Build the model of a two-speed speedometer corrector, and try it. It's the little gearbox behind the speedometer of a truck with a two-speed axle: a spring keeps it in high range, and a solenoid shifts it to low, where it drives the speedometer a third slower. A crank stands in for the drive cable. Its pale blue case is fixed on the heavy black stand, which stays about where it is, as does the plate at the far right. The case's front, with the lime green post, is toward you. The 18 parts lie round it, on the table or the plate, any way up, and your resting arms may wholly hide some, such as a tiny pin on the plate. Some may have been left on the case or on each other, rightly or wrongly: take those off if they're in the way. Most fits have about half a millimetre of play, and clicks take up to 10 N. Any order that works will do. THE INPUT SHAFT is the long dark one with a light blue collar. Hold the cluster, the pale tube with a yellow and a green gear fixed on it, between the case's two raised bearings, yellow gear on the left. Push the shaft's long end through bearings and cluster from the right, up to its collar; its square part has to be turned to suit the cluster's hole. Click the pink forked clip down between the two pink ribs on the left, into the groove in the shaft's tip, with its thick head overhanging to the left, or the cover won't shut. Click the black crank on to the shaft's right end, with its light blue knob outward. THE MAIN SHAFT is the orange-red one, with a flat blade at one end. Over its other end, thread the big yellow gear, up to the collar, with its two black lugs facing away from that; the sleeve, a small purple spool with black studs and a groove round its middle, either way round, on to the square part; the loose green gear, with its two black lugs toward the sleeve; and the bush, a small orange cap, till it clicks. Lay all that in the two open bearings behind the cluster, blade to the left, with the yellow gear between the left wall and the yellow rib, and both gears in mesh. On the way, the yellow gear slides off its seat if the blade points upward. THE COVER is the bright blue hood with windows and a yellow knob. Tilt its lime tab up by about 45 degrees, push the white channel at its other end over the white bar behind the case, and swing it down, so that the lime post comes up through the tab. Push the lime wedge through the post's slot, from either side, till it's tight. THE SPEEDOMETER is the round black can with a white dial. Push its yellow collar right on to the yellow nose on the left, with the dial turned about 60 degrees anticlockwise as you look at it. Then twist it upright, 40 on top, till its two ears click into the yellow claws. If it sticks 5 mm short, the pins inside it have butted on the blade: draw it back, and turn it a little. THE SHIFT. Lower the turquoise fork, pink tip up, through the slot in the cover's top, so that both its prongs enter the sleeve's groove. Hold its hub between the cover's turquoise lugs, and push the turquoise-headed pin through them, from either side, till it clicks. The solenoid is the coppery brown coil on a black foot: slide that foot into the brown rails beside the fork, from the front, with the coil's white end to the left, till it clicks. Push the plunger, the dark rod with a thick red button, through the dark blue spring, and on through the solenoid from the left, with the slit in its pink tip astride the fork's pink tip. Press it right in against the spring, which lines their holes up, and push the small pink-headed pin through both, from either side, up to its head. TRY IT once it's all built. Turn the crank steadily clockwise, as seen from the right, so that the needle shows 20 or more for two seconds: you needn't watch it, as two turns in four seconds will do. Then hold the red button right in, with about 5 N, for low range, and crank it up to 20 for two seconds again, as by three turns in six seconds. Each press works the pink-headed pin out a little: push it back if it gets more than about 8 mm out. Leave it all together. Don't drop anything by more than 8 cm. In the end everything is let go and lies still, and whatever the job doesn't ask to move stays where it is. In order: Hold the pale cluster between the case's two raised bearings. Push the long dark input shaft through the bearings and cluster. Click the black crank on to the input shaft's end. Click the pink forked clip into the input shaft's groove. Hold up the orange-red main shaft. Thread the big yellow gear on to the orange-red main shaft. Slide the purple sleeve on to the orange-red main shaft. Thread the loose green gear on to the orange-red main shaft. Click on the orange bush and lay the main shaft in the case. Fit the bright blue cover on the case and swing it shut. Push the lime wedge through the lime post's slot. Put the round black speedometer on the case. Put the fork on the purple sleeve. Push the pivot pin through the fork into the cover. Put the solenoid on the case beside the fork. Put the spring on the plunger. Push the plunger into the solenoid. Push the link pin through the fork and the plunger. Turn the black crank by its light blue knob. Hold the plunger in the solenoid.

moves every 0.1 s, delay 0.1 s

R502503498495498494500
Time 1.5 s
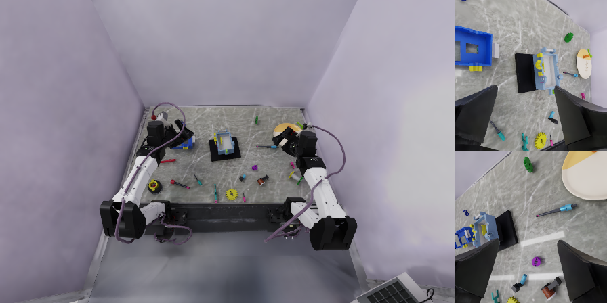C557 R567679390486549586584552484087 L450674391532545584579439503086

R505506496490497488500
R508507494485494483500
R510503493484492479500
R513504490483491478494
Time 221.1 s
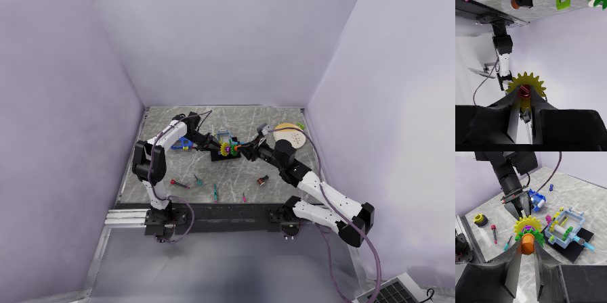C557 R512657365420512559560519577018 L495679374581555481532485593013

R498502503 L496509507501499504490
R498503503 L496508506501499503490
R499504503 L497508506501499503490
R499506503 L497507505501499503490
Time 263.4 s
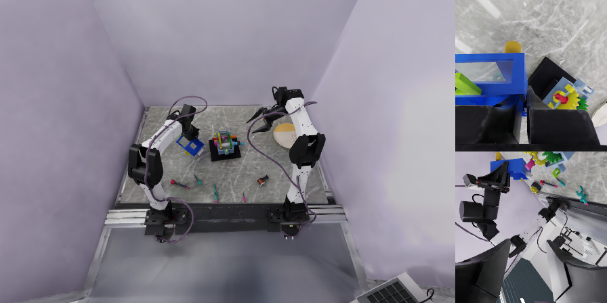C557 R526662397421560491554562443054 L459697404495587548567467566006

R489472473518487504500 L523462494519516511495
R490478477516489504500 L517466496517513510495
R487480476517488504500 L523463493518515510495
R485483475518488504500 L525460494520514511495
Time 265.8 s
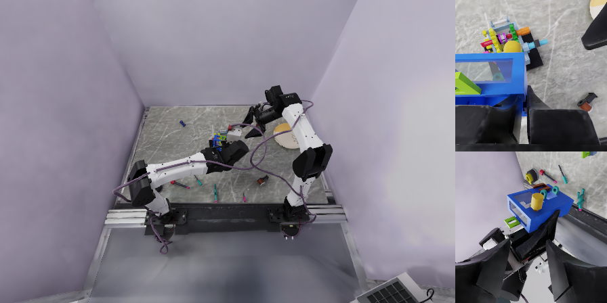C557 R515655383419558493558577474054 L508675372518548586598502479006

L508470502515502500495
L506471503514501500495
L507471502513501499495
L508469501513501498495
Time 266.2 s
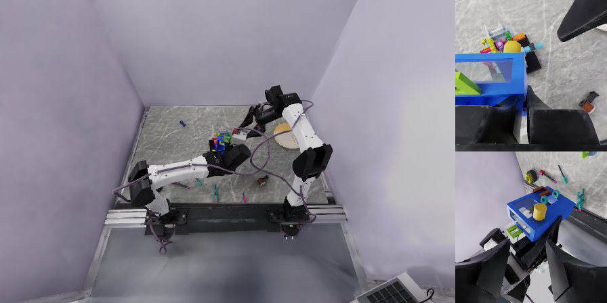C557 R515655383419558493558577474054 L511674371520544588596508474006

L507470500513501498495
L506471500513501499495
L506472500512501499495
L504472502511500497495
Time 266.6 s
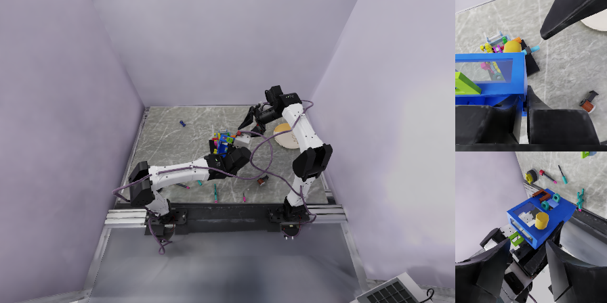C557 R515655383419558493558577474054 L513673370523540589595512470006

L502473504509498496495
L499475505508497496495
L499474504507497495495
L499474504507497495495
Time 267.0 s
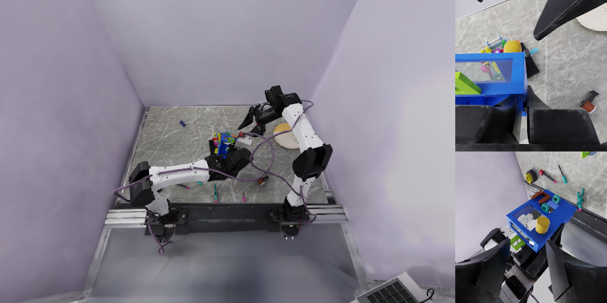C557 R515655383419559492558577474054 L514672370524538589594514469006

L500475504507497495495
L500476503506498495495
L500479502505498495495
L500483501503499495494
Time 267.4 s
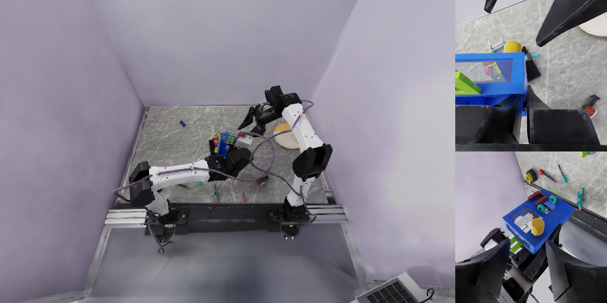C557 R515655383419559492558577474054 L514670371522534591595514471006

L500486501502500496494
L501491500
L502496500
L502499500
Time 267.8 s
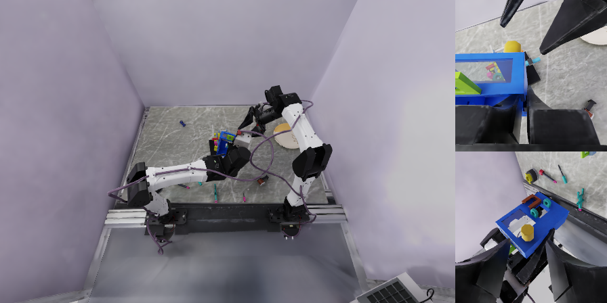C557 R515655383419559492558577474054 L513666371523531592595512473006

L502500500
L502501500
L502502500
L501503500
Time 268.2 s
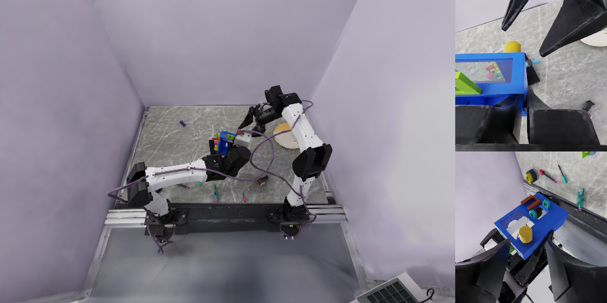C557 R515655383419559492558577474054 L514665371523531592595511472006

L501504500
L501504500
L501504500
L501503500
L501503500
L500503500
L500503500
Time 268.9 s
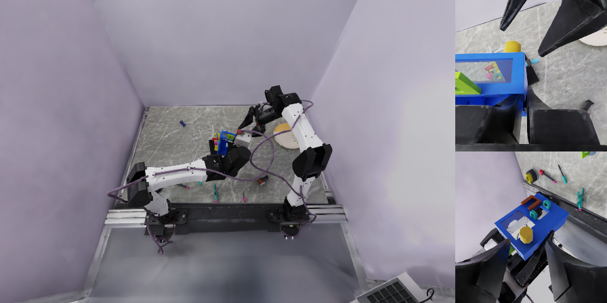C557 R515655383419559492558577474054 L514665371524531592595511472006

L500503500
L500503500
R494502498500499499500 L500503500
R489504497501498498500 L499502500
R487505496501498498500 L499503500
R488505498 L499502500
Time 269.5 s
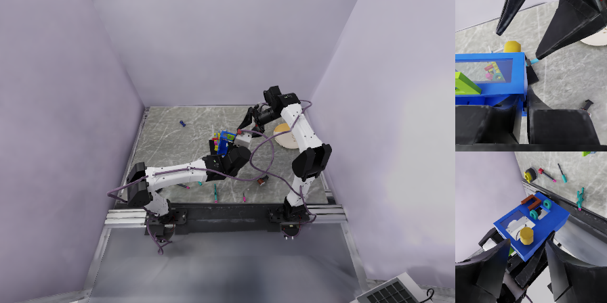C557 R512655381420560490560576476054 L514665371524531592595511472006

R491506500 L500502500
R493507501 L500502500
R493508499 L500502500
R494505498
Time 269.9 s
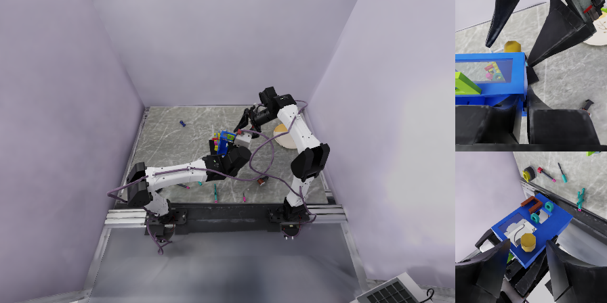C557 R510658381421560489561576476054 L514665371524531592595511472006

R494502498
R495501497
R497499497
R499497496
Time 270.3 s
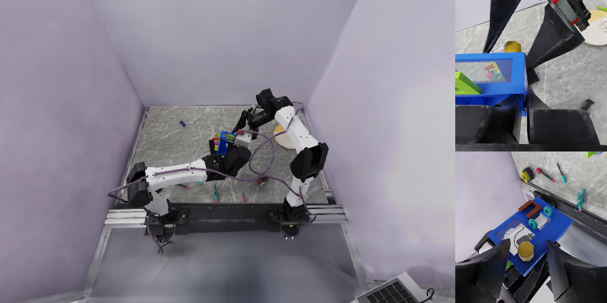C557 R508660380421561488561575475054 L514666371524531592595511472006

R500494497503502501500
R501493497503502501500
R502494496503501501500
R502494496
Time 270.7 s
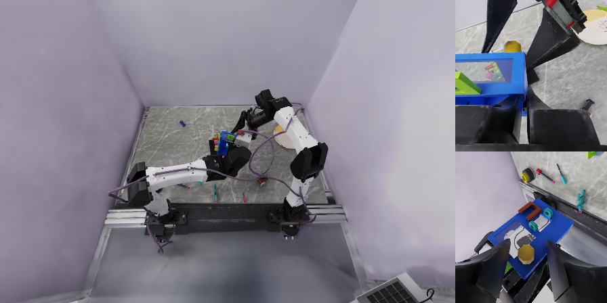C557 R507660381421561489561575475054 L514666371524531592595511472006

R502494496
R501495498
hold
R500502501
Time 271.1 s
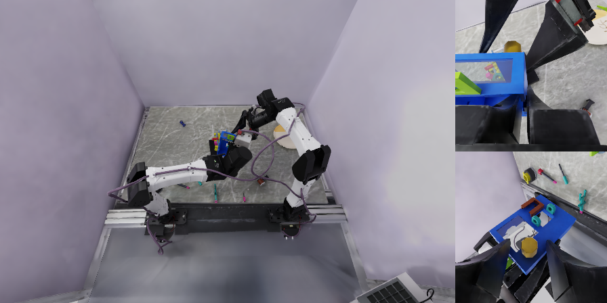C557 R508658379420560492560577477054 L514666371524531592595511472006

R500503501
R500503501
R500502501
R500502501
R500502501
R500502501
R500502501
R500502501
R500502501
R500502501
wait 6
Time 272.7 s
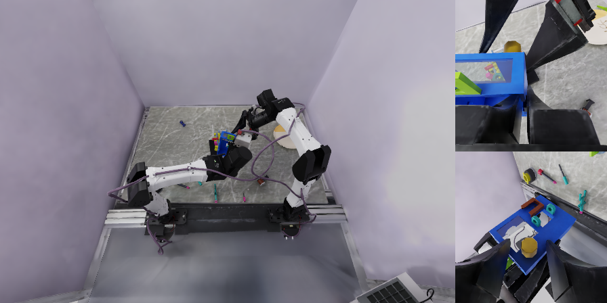C557 R508658380421560491560576477054 L514666371524531592595511472006

hold
R500500500500500500460
R500499500500500500460
R500499500500500500460
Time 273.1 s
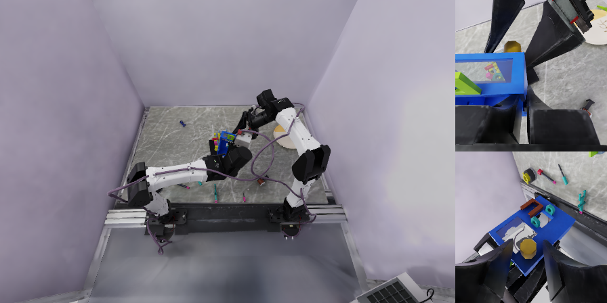C557 R508659380421560491561576476020 L514666371523531592595511472006

R499499499500500500481
R499499499500500500481
R499499500500500500481
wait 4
L500501500500500500514
L500501500500500500514
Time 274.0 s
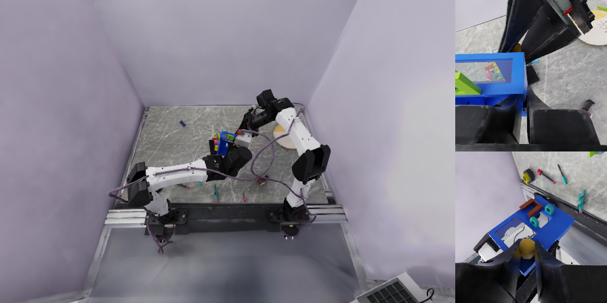C557 R508659380421560491561576476020 L514666371523531592595511472006

L500501500500500500513
R499497499
R499494497
R499494498
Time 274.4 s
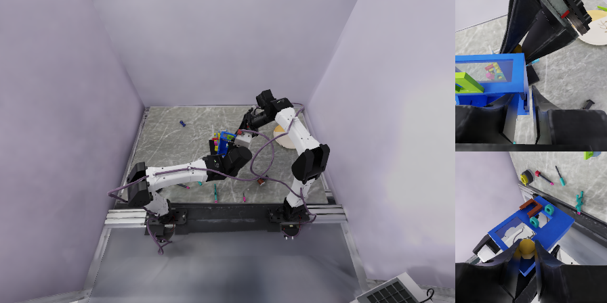C557 R508660380422562491562575476020 L514666371523531592595511472019

R500494498
R500494498 L499496494
R500495498 L498491488
R500496498 L496487483
R500496498 L495481480
R511489501506499503490 L489476477499498499500
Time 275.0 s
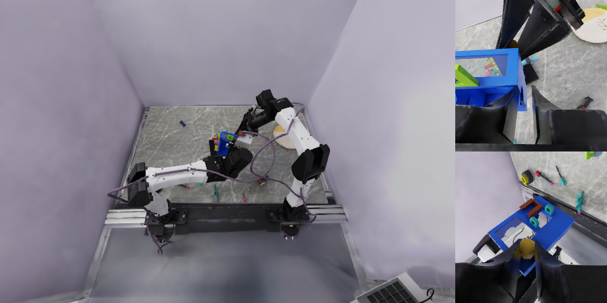C557 R508660380422562491562575476020 L515665368524532592595512470019

R523482504513498504490 L483472475499497499500
R529477505518498505490 L471482488497496498500
R533474505522497505490 L459494503496494498500
R530473502522496505490 L452506516495493499500
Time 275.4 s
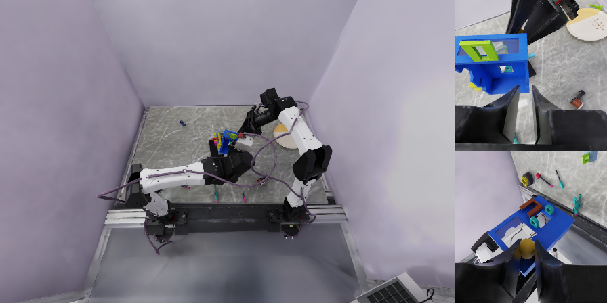C557 R514656383420560498560578483020 L512659363524532591595509471019

R526475500522494504490 L453520523494494500500
R525478501521494504490 L461530522494497501500
R525481502521494503490 L468534522494500501500
R524481503521495503490 L474531524496501499500
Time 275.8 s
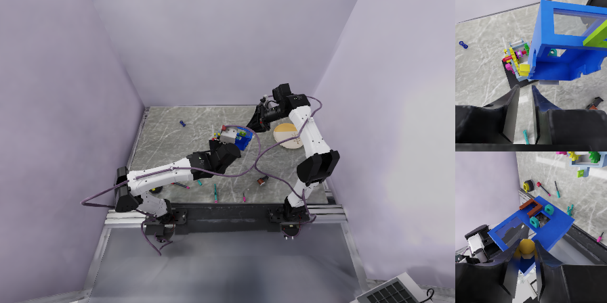C557 R522650385418557507557582501020 L496666372515537592598508481019

R523481504521495503490 L477526526498502498500
R522480504522494503490 L479523527499503497500
R520481506522494502490 L481522527500504497500
R518482507522494501490 L482522528500504497500
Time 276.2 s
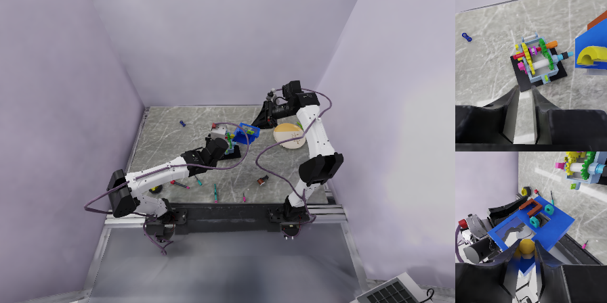C557 R529645387417553514555582517020 L486674382512540591599506484019

R517484507522495501490 L482522528501504497500
R514488510521495501490 L483521528501504496500
R512491512521495500490 L483522528502505497500
R510490515523495500490 L485522529502505497500
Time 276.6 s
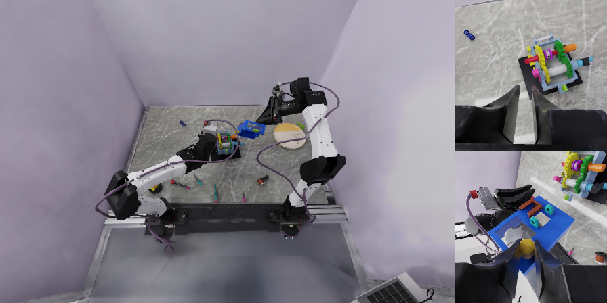C557 R532643389416551519554579528020 L478681390511540591599504486019

R503493520524495498490 L486524530502505497500
R497497525525495497490 L486527531502505498500
R493501528525495496490 L486530531502505499500
R484510531522496494490 L486529529502505499500
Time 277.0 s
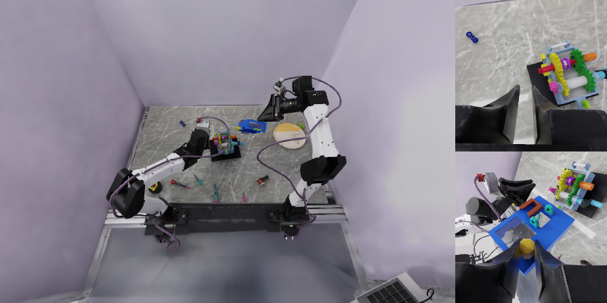C557 R532641394415547524553573543020 L470688399511539591599501488019

R476521533518496492490 L487525529503505498500
R472529534515498490490 L489522527504505498500
R471535536511499490490 L491518522505504498500
R472541538508501489490 L493516518505504499500
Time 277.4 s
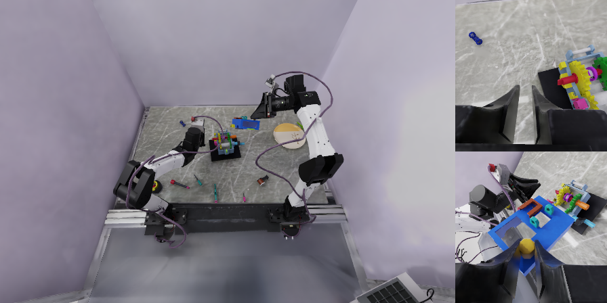C557 R522645398416548524553563557020 L463696409510538592599500489019

R473542538506501489490 L494513515504504499500
R471543536504502489490 L497508510504504499500
R470541533504502489490 L500506504502504500500
R472534531505502490490 L504504499502504500500
